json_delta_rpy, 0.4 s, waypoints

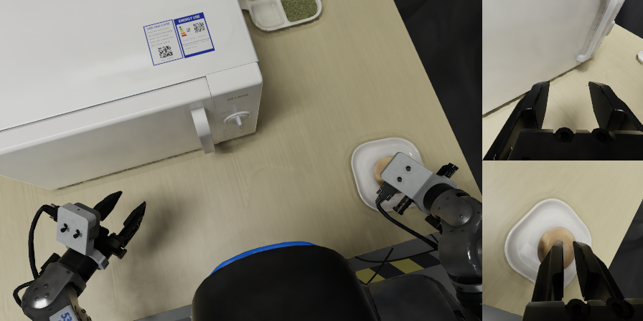R 167 -288 95, 59 0 -81, 57 -71 42, 11. L 226 176 150, 67 -61 -41, -61 -78 16, 43. Camera 109 22 708, 24 -6 -97, -26 -97 0

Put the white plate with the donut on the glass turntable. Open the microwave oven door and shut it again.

{"right": {"position": {"x": -12.1, "y": 1.1, "z": -12.0}, "rotation": {"roll": -8.3, "pitch": 1.5, "yaw": 5.6}}, "left": {"position": {"x": 10.7, "y": -18.3, "z": -5.0}, "rotation": {"roll": 0.5, "pitch": -0.7, "yaw": 1.4}, "grip": 0.51}}
